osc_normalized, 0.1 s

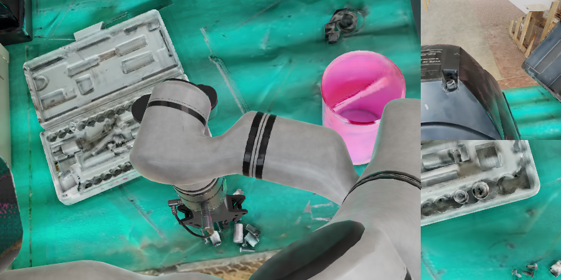R 214 -125 11, 0 0 -100, 3 -100 0, 14. L 524 219 368, 81 -13 -57, -16 -99 0, 62. Camera -31 -198 850, 40 8 -91, -11 -99 -13

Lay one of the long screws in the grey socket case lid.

[0.001, 0.000, -0.003, 0.000, 0.000, 0.000, 0.96, 0.000, 0.000, 0.000, 0.000, 0.000, 0.000, -1.00]
